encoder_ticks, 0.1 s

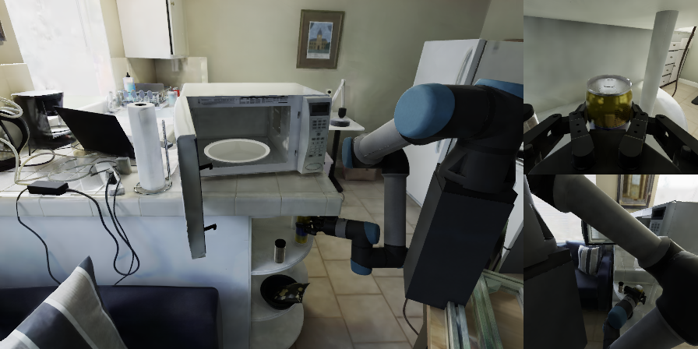R joints -245 33 83 -275 -37 -18, 453 -191 377, 96 -18 -21, -18 -98 2, 54. Camera 251 767 1028, 35 -84 -42, -92 -39 3
-741,2418,2992,-1077,1626,1842,54

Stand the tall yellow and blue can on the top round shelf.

-727,2423,2997,-1071,1637,1843,14
